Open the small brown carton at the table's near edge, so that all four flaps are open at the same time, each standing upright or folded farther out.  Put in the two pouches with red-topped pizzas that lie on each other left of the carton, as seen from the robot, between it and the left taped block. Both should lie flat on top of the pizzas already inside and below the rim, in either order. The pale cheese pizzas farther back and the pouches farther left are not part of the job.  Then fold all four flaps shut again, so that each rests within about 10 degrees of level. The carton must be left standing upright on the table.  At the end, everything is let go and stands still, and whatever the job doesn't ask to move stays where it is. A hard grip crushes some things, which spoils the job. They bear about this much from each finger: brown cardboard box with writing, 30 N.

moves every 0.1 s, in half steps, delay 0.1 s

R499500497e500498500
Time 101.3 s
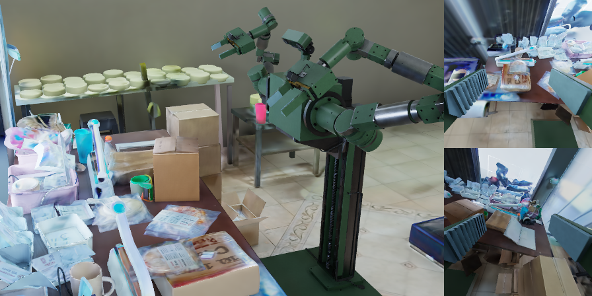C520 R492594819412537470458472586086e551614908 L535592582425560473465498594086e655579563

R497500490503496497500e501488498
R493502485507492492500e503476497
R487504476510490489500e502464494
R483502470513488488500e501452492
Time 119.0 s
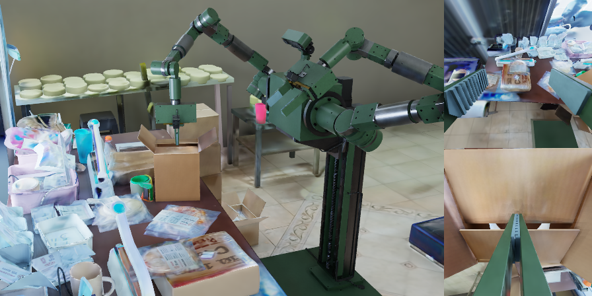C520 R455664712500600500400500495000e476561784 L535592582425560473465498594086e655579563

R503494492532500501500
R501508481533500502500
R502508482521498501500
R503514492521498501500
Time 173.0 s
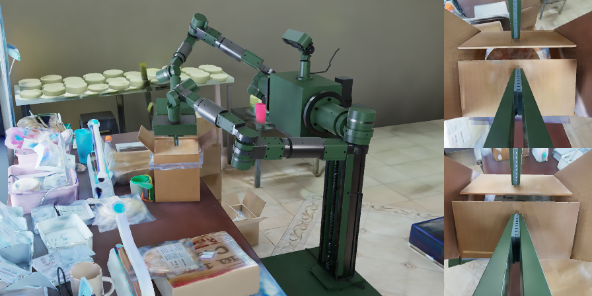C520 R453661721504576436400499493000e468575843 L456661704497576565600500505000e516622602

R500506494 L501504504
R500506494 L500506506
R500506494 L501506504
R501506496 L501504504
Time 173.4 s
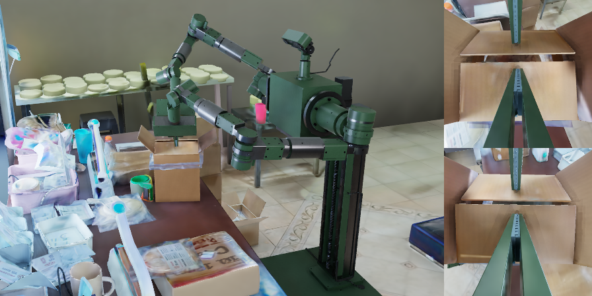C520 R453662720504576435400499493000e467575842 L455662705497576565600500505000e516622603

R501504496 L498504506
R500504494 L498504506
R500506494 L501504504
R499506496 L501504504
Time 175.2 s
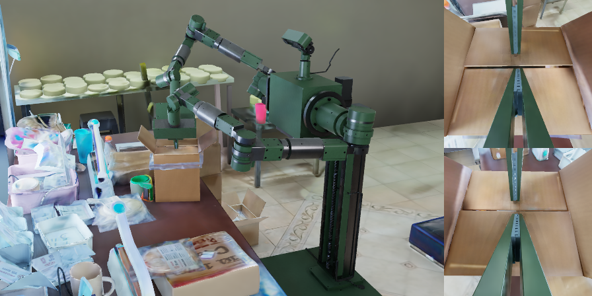C520 R453666718503576435400499494000e465576839 L455666707497576565600500505000e515624604

R500506500 L500504500
R500500500 L500500500
R500500500
hold
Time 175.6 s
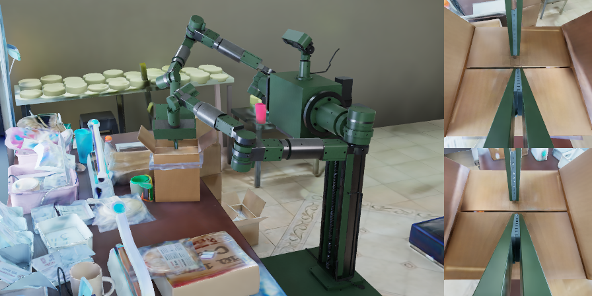C520 R452666717503576435400499494000e465577840 L455666707497576565600500505000e516624603

L501498498
L501496498
hold
R472478513 L528478487
R444458524 L556458474
R434450529 L566452471
R436450530500498500500 L562452469
R455464518 L544466480
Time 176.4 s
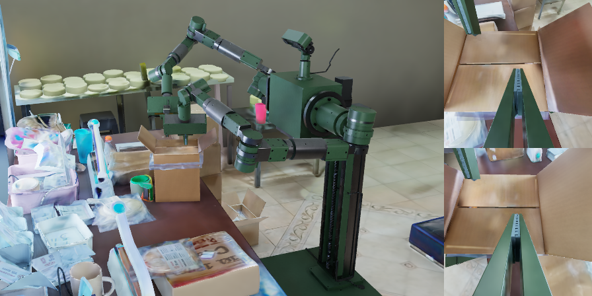C520 R442659723504576435400499493000e466578844 L466659702497576565600500505000e519621595

R474478508 L527482491
R481484506 L524488494
R482484504 L525488494
R479482505 L524488494
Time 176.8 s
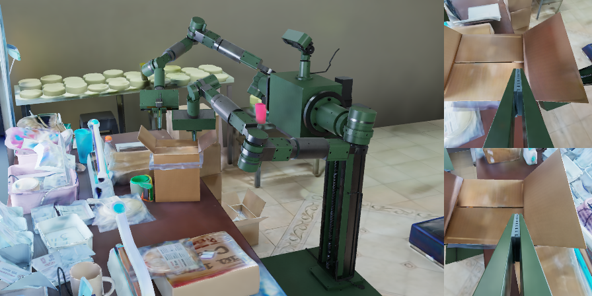C520 R436654725504576436400499493000e466579845 L473655700497576565600499505000e522618589

R481484506 L524488494
R479484505 L524488494
R484488503 L517490495
R486488503 L518490496
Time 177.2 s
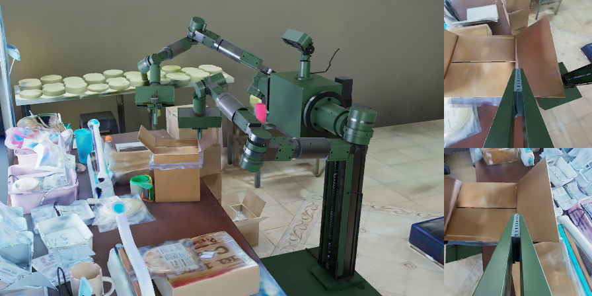C520 R431650726504576435400499493000e466579845 L478653699497576565600500505000e524617586

R483484505 L523488496
R482482504 L524488494
R479484505e494512500 L524488494
R479484505e494512500 L525488494
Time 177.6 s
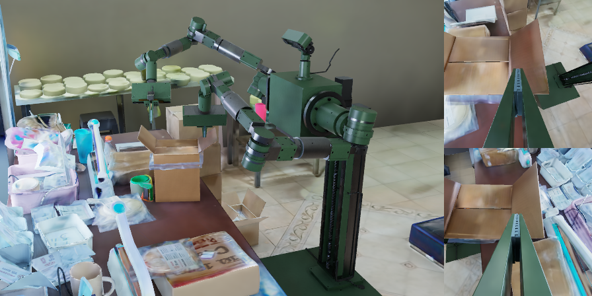C520 R428647727504576435400499493000e466580845 L483650698497576565600500505000e526616583

R482482504 L525488494
R482482504 L524488494
R486488503 L517490495
R482496504 L518496496
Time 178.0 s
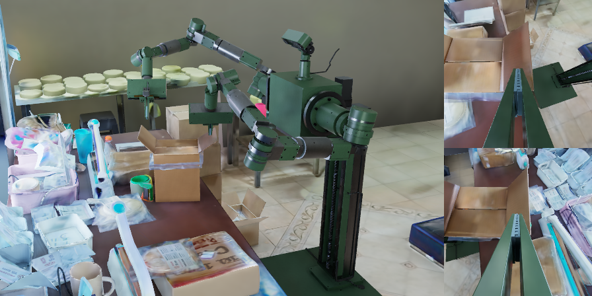C520 R423643728504576435400499494000e465581845 L488648697497576565600500505000e528614581

R473502503 L525502496
R473504503 L527502495
R475504504 L527502495
R473502503 L527502497
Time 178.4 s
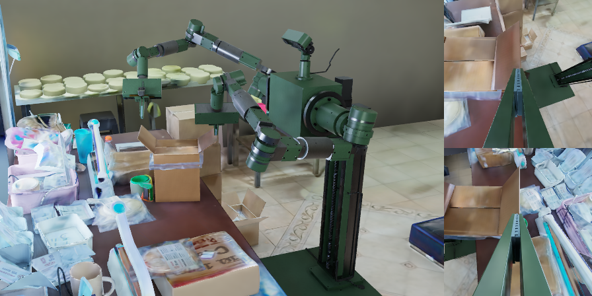C520 R418643729504576435400499493000e463583844 L494648696497576565600499505000e530614578

R474502501e486520491 L527502497
R476504502e488522493 L525502496
R486516503 L515512495
R495524502 L504522495
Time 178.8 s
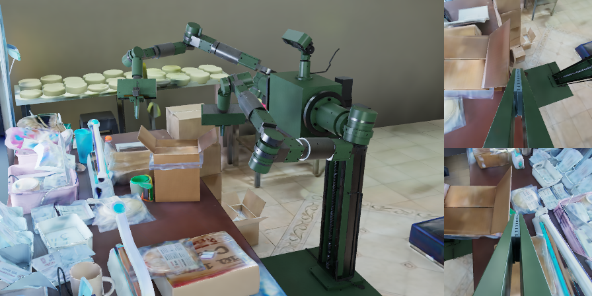C520 R413644729504576435400499493000e461586842 L499649696497576565600500505000e531615576

R497526503 L501526496
R497526503 L503528497
R496528505 L503526497
R499524504 L503522497
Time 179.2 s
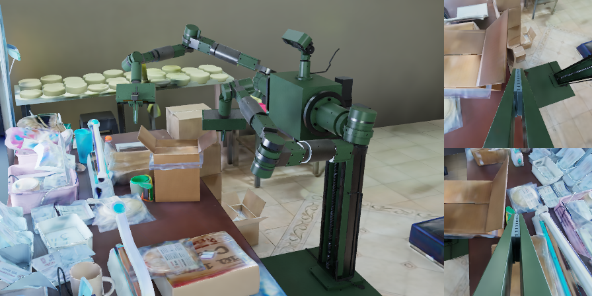C520 R412649730504576435400499493000e460588842 L500654695497576565600500505000e532617574

R501522503 L501522498
R502526501 L498524499
R502528501 L498528499
R502528501 L498528499
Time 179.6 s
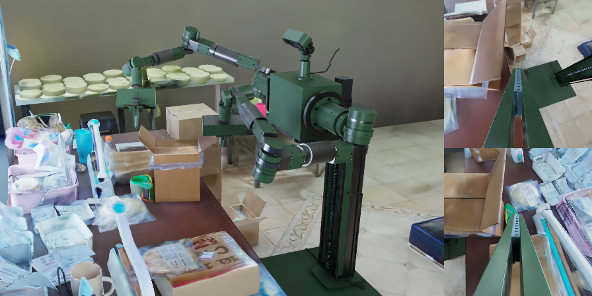C520 R412654730504576435400499493000e459591843 L499659695497576565600500505000e532621574

R502528501 L498528499
R502526501 L498526499
R512512502 L488512498
R523500502 L477500498
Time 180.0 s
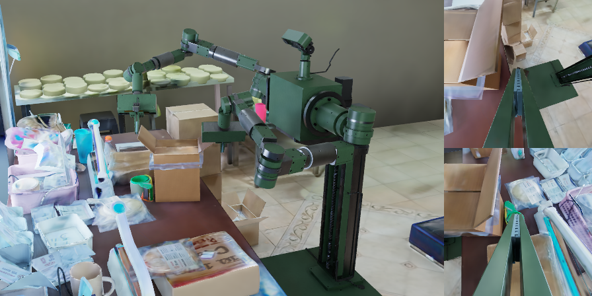C520 R413660730504576435400499493000e459593844 L499665695497576565600500505000e532624573

R527496501 L473496499
R527496501 L473496499
R523496502 L475498497
R517494500 L478490501
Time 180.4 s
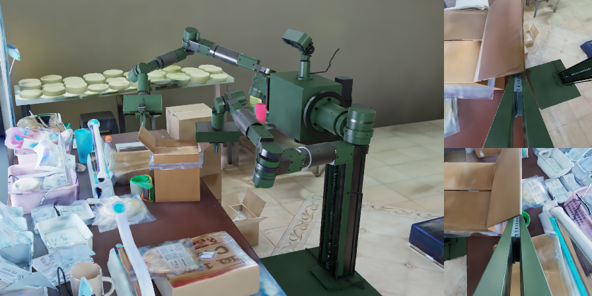C520 R419660730504576435400500493000e460591846 L493664694496576565600500506000e531624575

R514490497 L481484506
R513490494 L481482506
R511490493 L481480506
R513490494 L481482506
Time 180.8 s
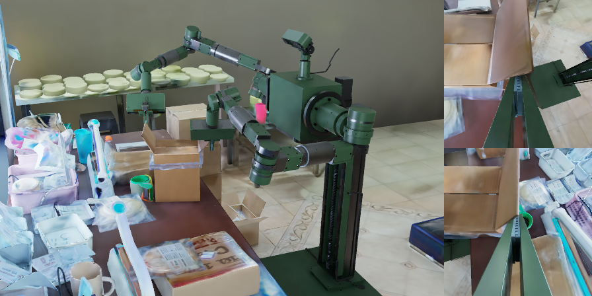C520 R422659730504576435400500493000e461590847 L488662695497576565600499506000e529623577

R508492495 L488490504
R508492495 L488488504
R510490495 L483484505
R513490494 L481480506
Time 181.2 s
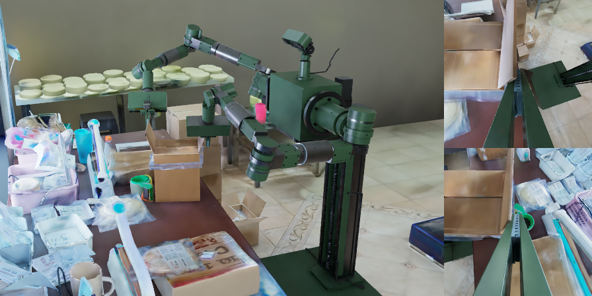C520 R424657729504576435400500494000e462588847 L485659696497576565600500506000e528621580

R513490492 L481480506
R513490492 L481482506
R506494496 L488490504
R512498496 L485496505
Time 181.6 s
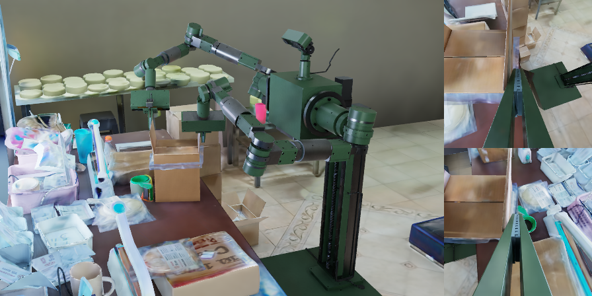C520 R427655727504576435400500494000e463586847 L481655697497576565600500506000e526619583

R524500494 L478500507
R526500492 L476500508
R524500492 L476500508
R527500491 L475500510
